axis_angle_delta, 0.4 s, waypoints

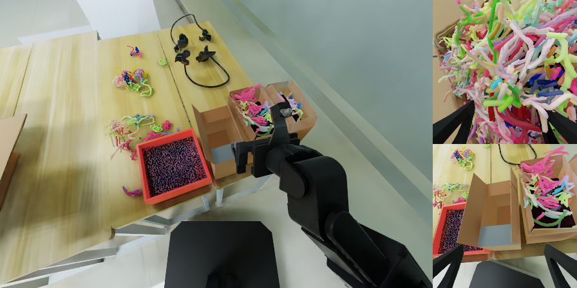R 415 -62 274, 70 34 -63, 29 -94 -18, 99. L 207 925 292, 6 71 -71, 92 -31 -23, 74. Base. Camera 219 26 623, 49 0 -87, 0 -100 0

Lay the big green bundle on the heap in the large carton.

right position: 0.0 0.0 0.0; rotation: 0.23 0.96 0.17 0.1; gripper: 10.0
left position: 0.0 -3.3 7.3; rotation: -0.43 -0.42 0.80 2.9; gripper: 7.5
base: 0.0 0.0 0.0
